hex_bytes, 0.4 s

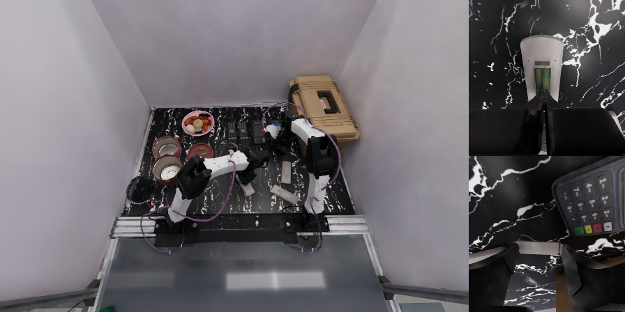R 268 918 577, -18 98 9, 45 0 89, 61. L 52 913 383, -11 97 19, 89 1 45, 0. Camera 952, 0 86 50, 100 0 0

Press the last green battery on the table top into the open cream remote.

80080080080080080065C7EC7E384083C80580EFFF
